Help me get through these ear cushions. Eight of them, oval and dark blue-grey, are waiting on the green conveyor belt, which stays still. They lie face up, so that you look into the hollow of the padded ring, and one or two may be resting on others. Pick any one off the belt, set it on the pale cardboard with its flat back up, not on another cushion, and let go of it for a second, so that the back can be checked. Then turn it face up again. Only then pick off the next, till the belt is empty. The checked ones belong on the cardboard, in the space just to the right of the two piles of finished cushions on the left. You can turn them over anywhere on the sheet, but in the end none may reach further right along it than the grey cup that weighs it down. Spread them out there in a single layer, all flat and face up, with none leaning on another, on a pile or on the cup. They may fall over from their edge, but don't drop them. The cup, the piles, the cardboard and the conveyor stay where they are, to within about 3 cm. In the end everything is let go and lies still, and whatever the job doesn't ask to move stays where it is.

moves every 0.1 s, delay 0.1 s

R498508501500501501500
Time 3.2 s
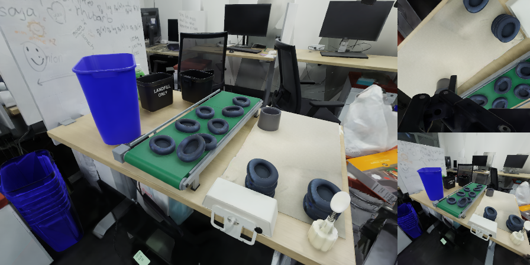C532 R587503354489598514406494466089e648454238

R497515502500503501500
R488525508500509504500
R480532513500514507500
R472534518499520509500
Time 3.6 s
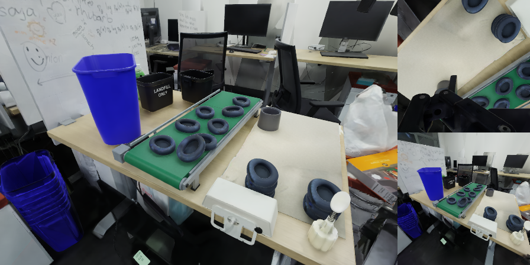C532 R586508355488598514405493470089e648454239

R468534521499523510500
R466532524498525511500
R466531525497526511500
R467530526497527511500
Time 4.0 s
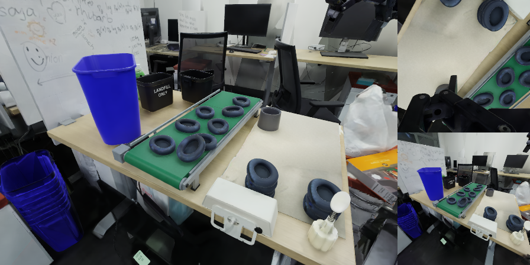C532 R576517360481597515402482490089e645451242

R467530526496527511500
R467530526496527512500
R467530526495526512500
R467530526495526512500
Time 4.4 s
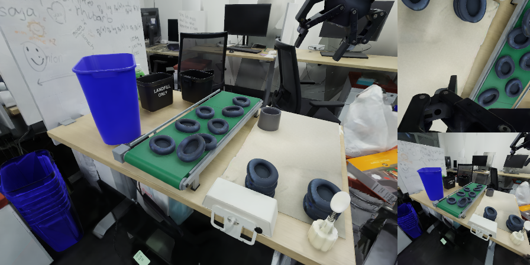C532 R567526366474595517406471516089e639448249

R467529526494526512500
R466530526494526512500
R466530527493526512500
R466530527493526512500
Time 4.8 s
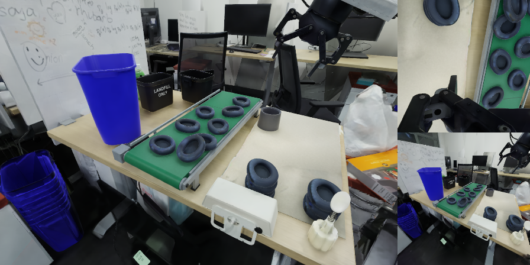C532 R557535372467592519417462541089e633445258

R465529528492525512500
R464528528492525513500
R462527529491525513500
R460527529491524514500
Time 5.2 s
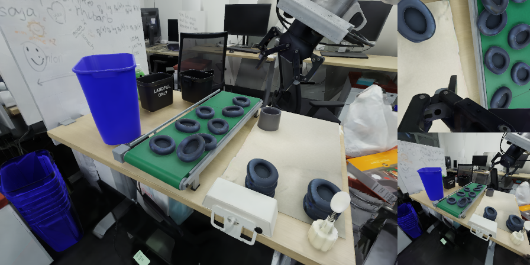C532 R548544378461590521435457562089e627444269

R458528529491524514500
R458528529490523514500
R458529529489523514500
R458528530489523514500
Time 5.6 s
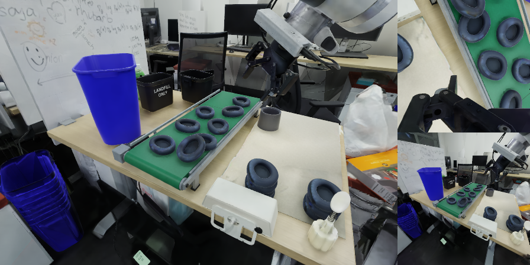C532 R539553384454586522457456579089e620445281

R458528531489523514500
R457529531489523514500
R457529530488523514500
R458529531488523514500
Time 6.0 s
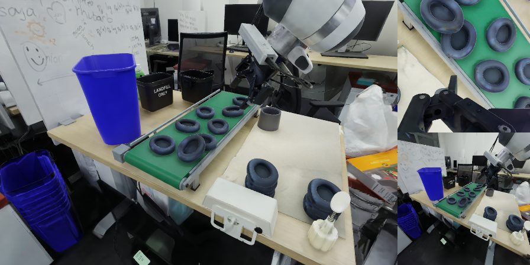C532 R529561390447582523481462591089e612448293

R458529531488523515500
R458529532487522515500
R458529532487521515500
R460529534487521515500
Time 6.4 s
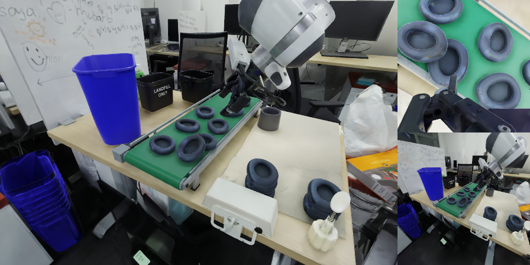C532 R518570396441577524506474596089e605454305

R462528534487520514500
R471520528491515511500
R475518526492513509500
R478515523493512508500
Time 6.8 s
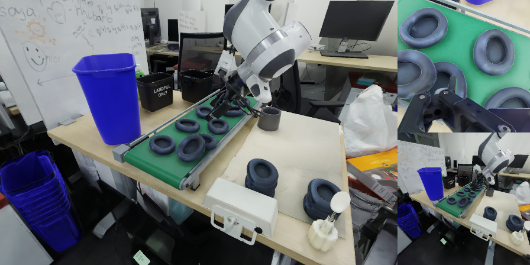C532 R509579402436573525524488596089e599462315

R479514521494512508500
R481513518494511507500
R486508515497508505500
R490507513498506504500
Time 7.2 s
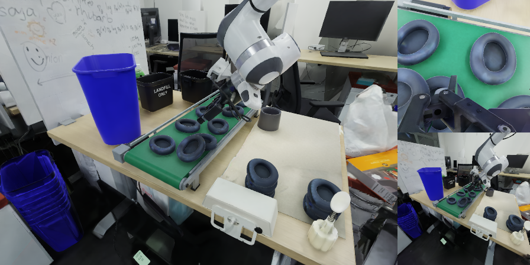C532 R505583405434571526533497594089e596467320

R493506512499504503500
R494506511499503503500
R494507510500503503500
R494507509500503503500
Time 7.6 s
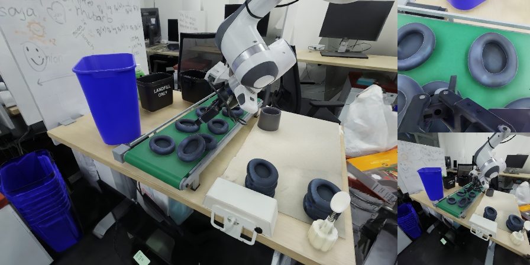C532 R503586406434570526536500593089e595470322

R494507509500503502500
R494505509500502502500
R495502508
R496500508
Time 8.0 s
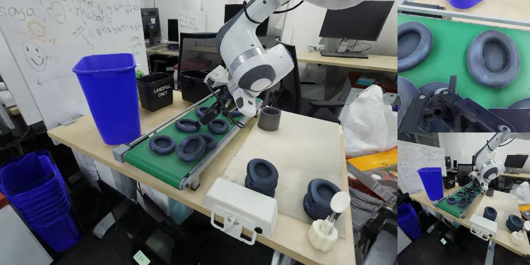C532 R503589407433570526537501593089e595472324

R496498507
R497497507
R497497506
R498498505
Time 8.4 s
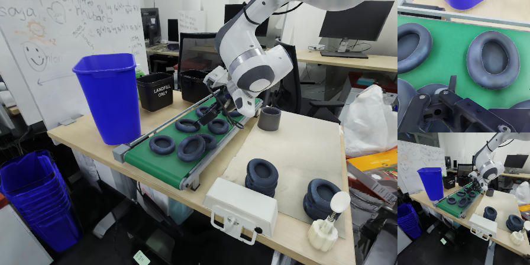C532 R502589408433569526538501593089e594472325

R499500504
R499501502
hold
hold
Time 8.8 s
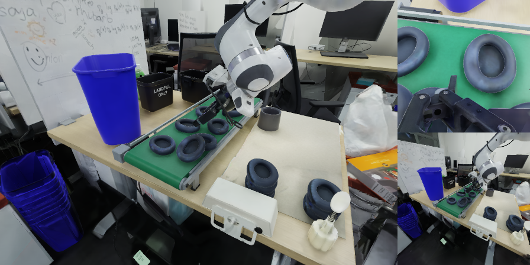C532 R502588409432568527538501592089e595473325

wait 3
R499501501
R497504502
R496506503500501499500
R495508504
R493509504
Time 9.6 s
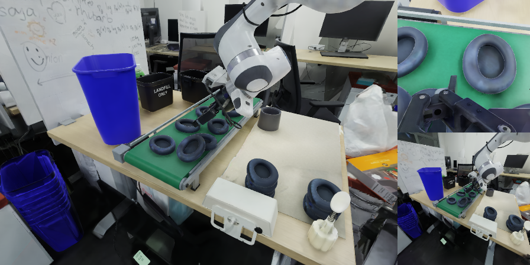C532 R501589409433568528539501592089e594474326

R492509504
R492509504
R492509504500501499500
R492509504
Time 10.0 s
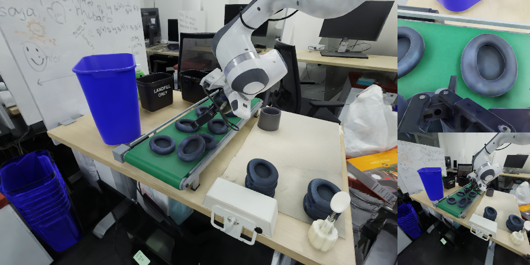C532 R500591411433569528540501592089e593476327

R491509504
R491508504
R491508504
R491508504
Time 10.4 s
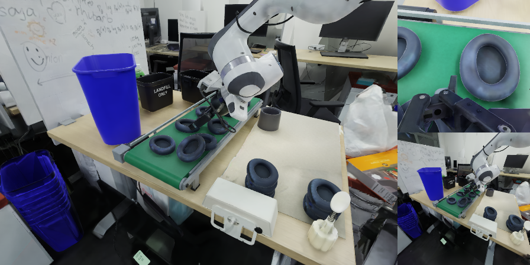C532 R498594411433569529540501592089e592478329

R491508504
R492507504
R492507504
R492508504
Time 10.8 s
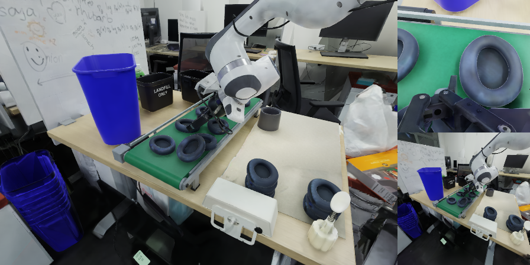C532 R496595412433568529540501591089e590481330

R491508504
R492508503
R494508502
R496509502
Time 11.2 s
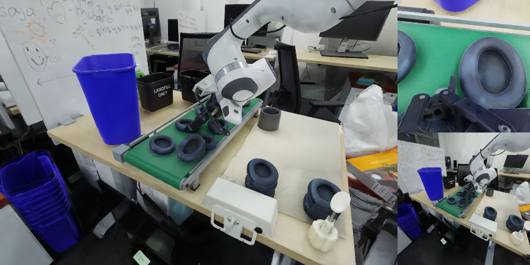C532 R494597413433568529540501592089e589483330

R498509502
R498510502
R499510501
R499510501
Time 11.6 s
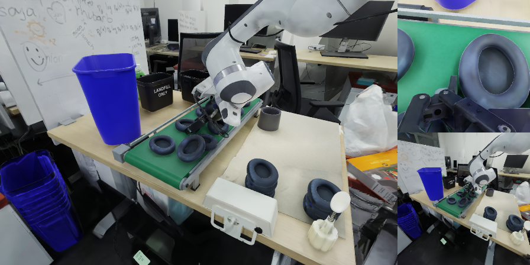C532 R494599413433568529541502591089e589485331

R499512500
R499515500
R500514499
R500500500500500500500
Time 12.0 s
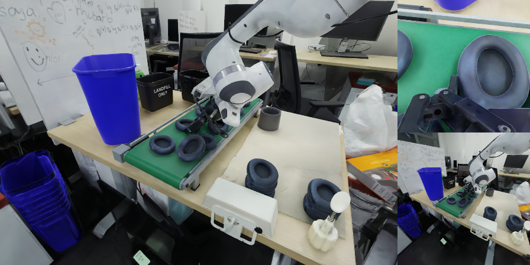C532 R493599414433568529540501592089e589485331

hold
hold
hold
R500499500500500500466
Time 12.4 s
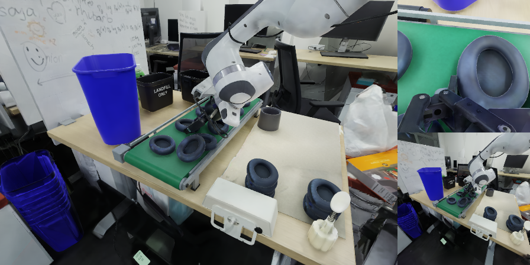C532 R493599414433568529540501591089e588485332

R500498500500500500466
R500498499500500500469
R500498497500499500476
R500491497500499499477
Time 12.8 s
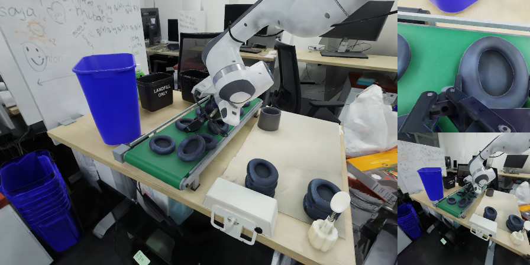C532 R493599415433568530541501591078e589485331

R500483497500499499478
R506470499503497499478
R511459500506496498490
R523460502513493496490
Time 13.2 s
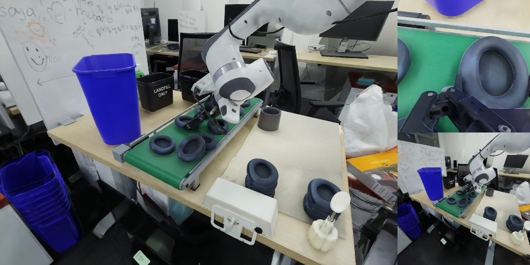C532 R493595416432567531541499591078e589484331

R534465502518489494490
R542473503521488493490
R546478504522487492490
R546480504523486492490
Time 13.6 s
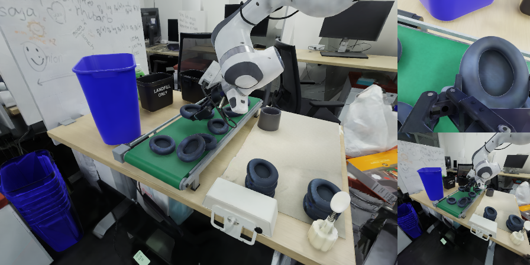C532 R500586420433564538533480592078e592477328

R543481504523486492490
R542481503523486492490
R541482503523486492490
R540483503524486491490
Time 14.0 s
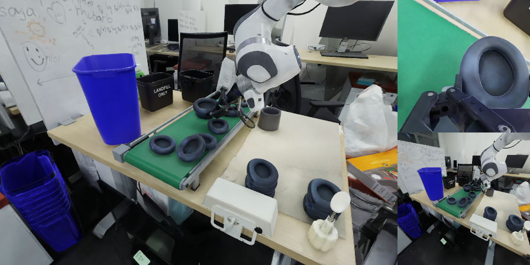C532 R513583425435561545519456588078e596473326

R539483502524486491490
R539484502523486490490
R539485502523486490490
R539486502523487490490
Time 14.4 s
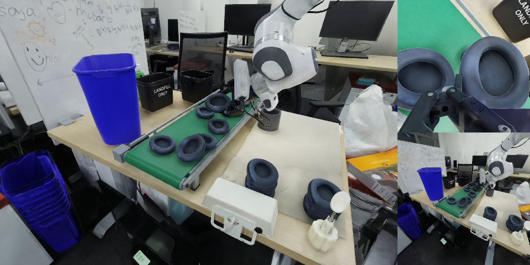C532 R525580430435556551503435576078e598469324

R539487502523487489490
R539488502522488489490
R539488502522488488490
R539488502522488488490
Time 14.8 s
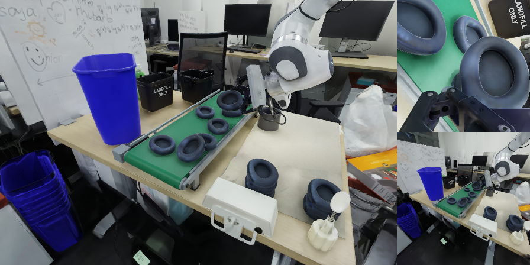C532 R537579434436552556486420558078e601467322

R539488502522488487490
R539489502522488487490
R539489503522488487490
R538490503522489486490
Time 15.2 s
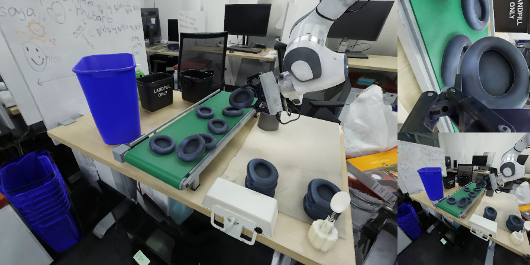C532 R549578439437549561468413537078e603465322

R538491503521489486490
R538491503521489486490
R538492504521489485490
R539492504521489485490
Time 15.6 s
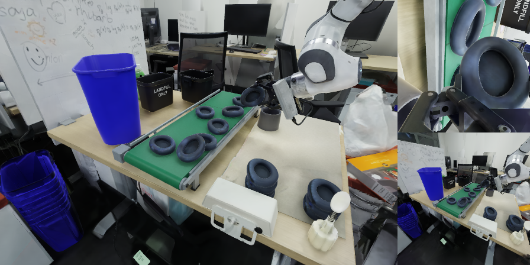C532 R561577443439546565451414514078e605465323

R539493505520489484490
R539495505520489484490
R539496506519489483490
R540498507519488482490
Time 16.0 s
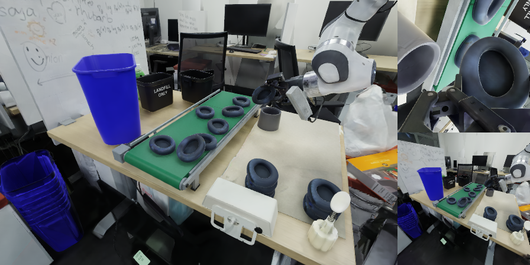C532 R574576447441542569436424492078e607465323

R539500507518488482490
R539501507518487481490
R539502508517487481490
R539501509517487481490
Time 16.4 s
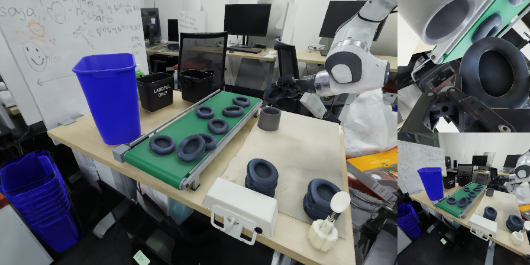C532 R587575451443541572424441473078e609466325

R538500511517488480490
R538502512517488480490
R537505513516488479490
R536514513515487480490
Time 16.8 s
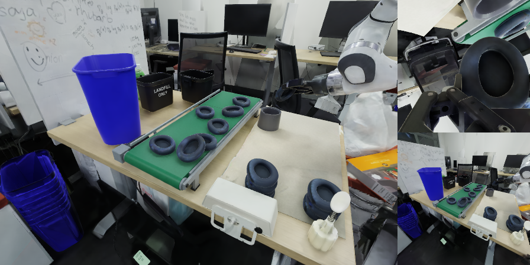C532 R599575455445540574417464458078e611467328

R535522513514488480490
R532532512512488482490
R528539511510489484490
R520542509508491487490
